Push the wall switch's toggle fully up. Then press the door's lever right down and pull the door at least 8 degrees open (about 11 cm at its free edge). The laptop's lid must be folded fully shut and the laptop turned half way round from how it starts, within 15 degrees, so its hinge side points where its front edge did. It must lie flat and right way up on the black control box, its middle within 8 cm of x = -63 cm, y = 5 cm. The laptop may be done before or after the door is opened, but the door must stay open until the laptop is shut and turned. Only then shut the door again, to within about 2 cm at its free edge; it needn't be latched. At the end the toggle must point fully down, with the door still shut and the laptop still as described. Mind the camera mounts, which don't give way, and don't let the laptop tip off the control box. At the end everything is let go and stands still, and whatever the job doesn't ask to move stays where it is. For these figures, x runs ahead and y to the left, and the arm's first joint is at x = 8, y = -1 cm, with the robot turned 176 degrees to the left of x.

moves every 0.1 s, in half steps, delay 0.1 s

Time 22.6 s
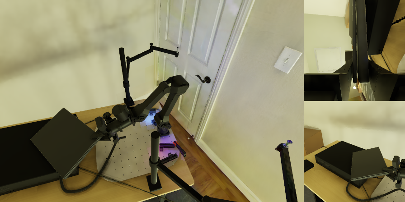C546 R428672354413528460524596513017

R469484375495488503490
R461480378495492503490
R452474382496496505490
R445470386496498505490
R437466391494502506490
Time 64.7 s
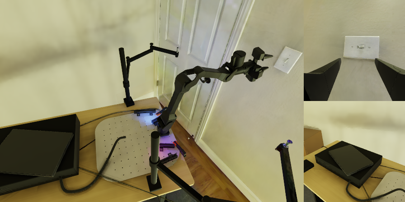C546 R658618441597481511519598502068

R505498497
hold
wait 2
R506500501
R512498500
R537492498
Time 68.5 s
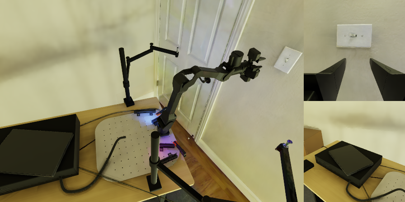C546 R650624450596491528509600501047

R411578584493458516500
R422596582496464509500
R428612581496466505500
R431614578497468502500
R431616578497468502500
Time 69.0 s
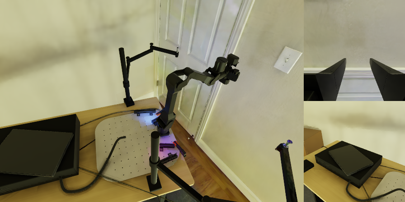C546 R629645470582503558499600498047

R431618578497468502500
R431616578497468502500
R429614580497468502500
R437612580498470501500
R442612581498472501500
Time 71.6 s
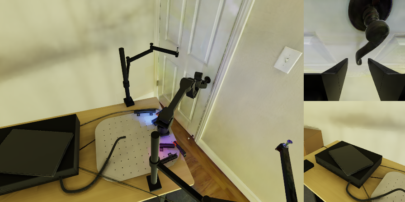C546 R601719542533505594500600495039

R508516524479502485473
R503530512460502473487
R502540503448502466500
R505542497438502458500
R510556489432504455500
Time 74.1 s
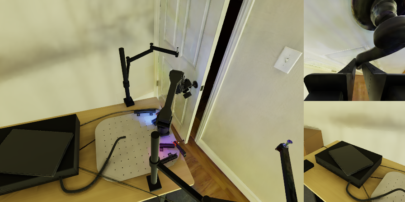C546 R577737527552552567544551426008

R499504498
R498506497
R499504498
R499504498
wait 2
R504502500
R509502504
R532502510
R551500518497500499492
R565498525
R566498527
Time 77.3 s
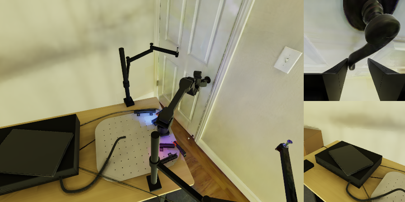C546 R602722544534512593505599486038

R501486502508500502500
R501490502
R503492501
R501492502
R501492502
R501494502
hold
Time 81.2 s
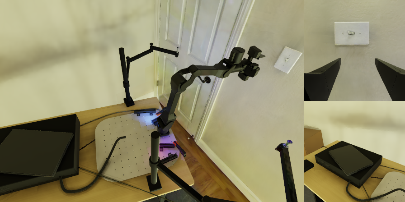C546 R653622446597498523502600500068

R533492470500516500500
R512496493
R503498498
hold
hold
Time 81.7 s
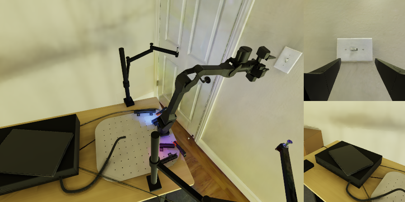C546 R659620440599497512503600500068

R507502500
R513502499
R538504500
R559506501
R568504503
R565504502
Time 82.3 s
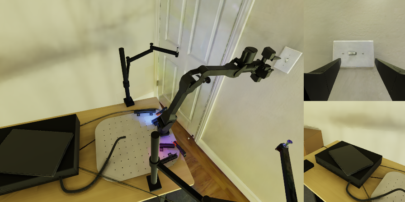C546 R670622440599497511503600500068

R548500501
R533500503
R515498502
R507500503
hold
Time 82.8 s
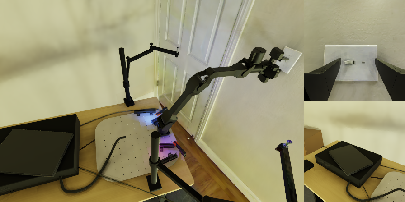C546 R677622440599497511503600500068

hold
R500502500500500500460
R500500500502500499460
R500500500500500500464
R502510499499500503486
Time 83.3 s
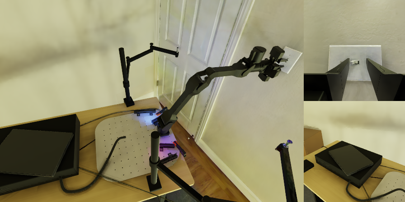C546 R676619440599495511505600501012

R502514499499500503506
hold
hold
hold
hold
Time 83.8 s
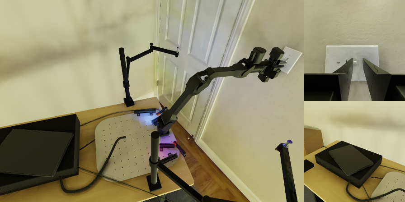C546 R677621440599496511504600501018

hold
R496502500
R493502500
R475498497500500500540
R456496494500500500540
R429488492500500500540
R412478491501500497531
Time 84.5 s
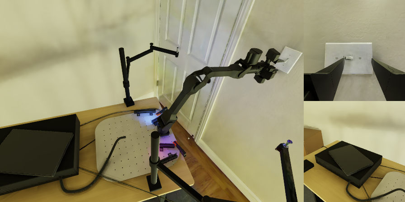C546 R669623439599499512501600500068

R410478492501500497517
R415482492
R444484493
R469490496
R489490497
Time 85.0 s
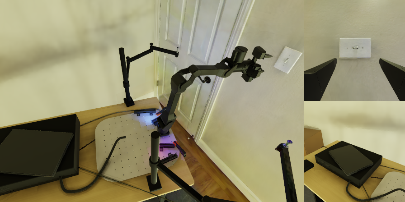C546 R652620438599498512502600500086

R495494496
R497490499
R499492498
R497492499
R499492498
R500496500
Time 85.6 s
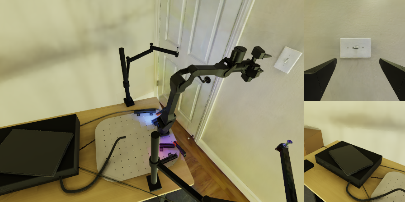C546 R652619438599498512502600500086

hold
hold
hold
hold
hold
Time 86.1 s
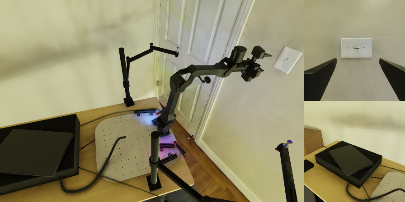C546 R652619438599497512503600501086

hold
hold
hold
hold
hold
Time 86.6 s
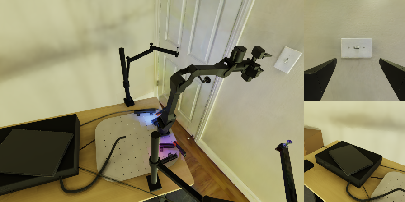C546 R652619438599497512503600501086

hold
hold
hold
hold
hold
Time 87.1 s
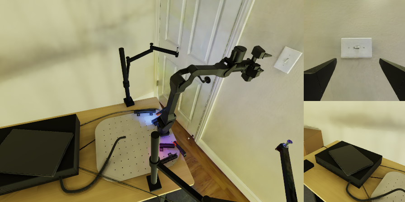C546 R652619438599497512503600501086

done
